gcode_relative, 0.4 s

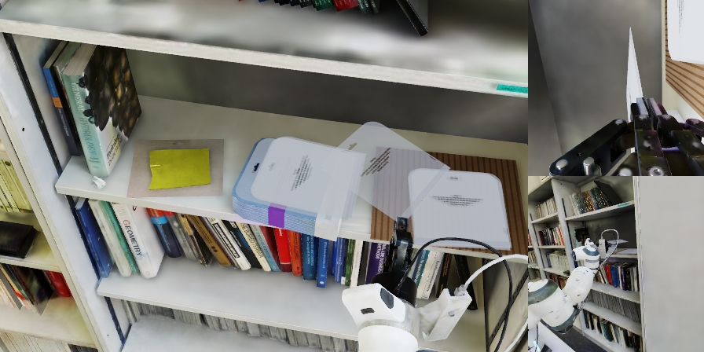R 661 -172 526, 99 -15 5, 6 6 -100, 2. Camera -5 -4 1354, 68 7 -73, 9 -100 -1

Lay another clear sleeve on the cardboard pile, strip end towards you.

G91 G1 X-2.1 Y-21.1 Z-0.9 A0.1 B0.3 C-16.2 S0.0
